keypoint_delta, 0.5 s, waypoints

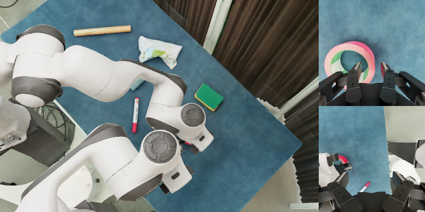R 12 1051 129, 2 100 1, -80 2 -59, 85. L 101 1318 266, 0 100 1, -69 1 -72, 40. Camera 1364, 0 96 28, 100 0 0

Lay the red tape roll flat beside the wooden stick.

L502508501527499528472499470
